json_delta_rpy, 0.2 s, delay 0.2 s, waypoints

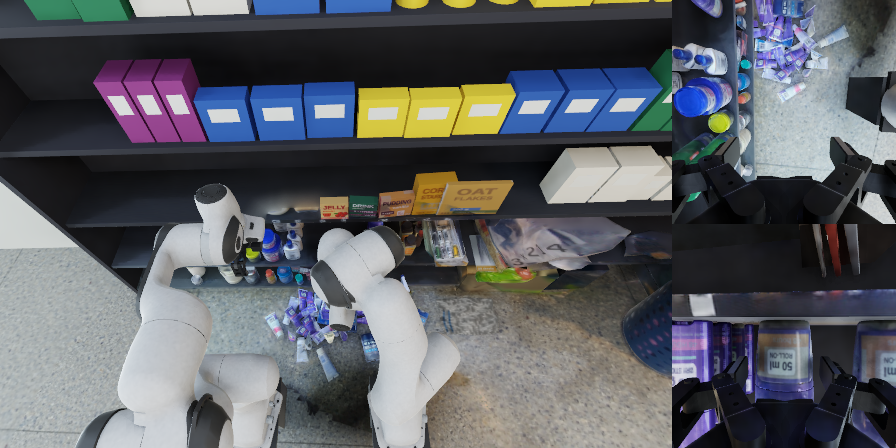R 508 -97 46, 97 -14 -21, 15 99 0, 68. L 334 231 319, 2 -2 -100, -100 -3 -2, 85. Camera -165 -40 1250, 56 0 -83, -1 -100 0

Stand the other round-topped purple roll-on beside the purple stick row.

{"right": {"position": {"x": -69.9, "y": 10.5, "z": 40.0}, "rotation": {"roll": 0.0, "pitch": -0.3, "yaw": -0.1}}}
